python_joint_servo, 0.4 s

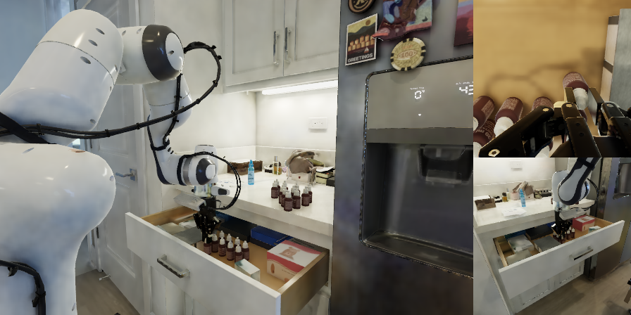R joints 8 33 -4 -115 3 148 24, 597 51 -130, -1 0 -100, 38 93 0, 19. Camera -183 -369 278, 93 36 -12, 36 -93 0
arm.servo_j([0.145, 0.576, -0.062, -2.016, 0.047, 2.590, 0.419])
arm.gripper.move(0.019)

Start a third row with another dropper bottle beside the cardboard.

arm.servo_j([0.145, 0.574, -0.062, -2.018, 0.047, 2.591, 0.429])
arm.gripper.move(0.034)
